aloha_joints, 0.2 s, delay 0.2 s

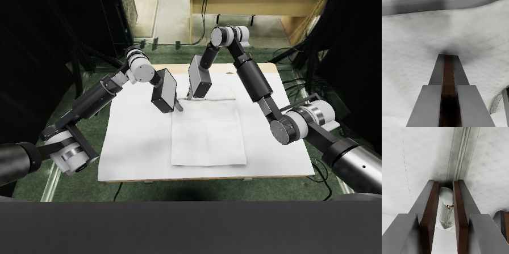R joints 158 -109 -105 -37 24 98 110, 644 -2 29, -1 30 -95, -99 -14 -4, 10. L joints -127 -100 142 -85 -38 92 -149, 586 37 19, -1 -43 -90, 100 -6 2, 0. Torso joints 483. Base. Head 0 60. Camera 136 0 650, 50 -1 -87, 0 -100 1
[-2.210, -1.740, 2.476, -1.480, -0.662, 1.602, -2.595, 0.00, 2.759, -1.901, -1.836, -0.638, 0.415, 1.709, 1.919, 0.14, 0.483, 0.000, 0.000, 0.000, 0.000, 1.048]

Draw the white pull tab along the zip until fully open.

[-2.210, -1.740, 2.476, -1.480, -0.662, 1.601, -2.595, 0.00, 2.727, -1.862, -1.835, -0.710, 0.424, 1.751, 1.905, 0.00, 0.483, 0.000, 0.000, 0.000, 0.000, 1.047]
